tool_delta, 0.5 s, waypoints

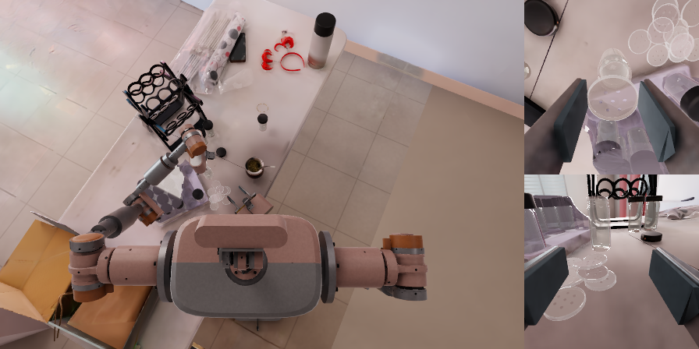R -126 1309 372, -71 5 70, 70 5 71, 60. L -250 1211 473, 1 100 -1, 8 -1 -100, 36. Camera 1355, -1 94 33, 100 1 0

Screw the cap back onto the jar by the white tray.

R510484643508500495499 L501501501500500500492
